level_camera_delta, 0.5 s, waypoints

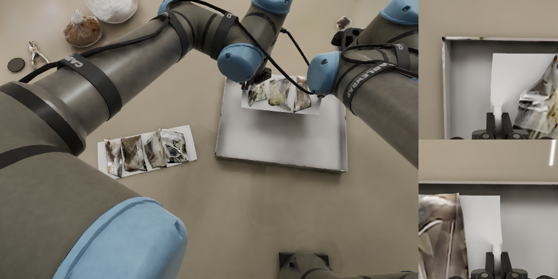R 361 609 330, -1 100 0, 99 1 -11, 9. L 113 608 359, 0 100 0, 99 0 -11, 9. Camera 695, -1 96 28, 100 1 0

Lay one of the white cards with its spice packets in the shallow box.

R516519496500502499491 L514519500499502501491
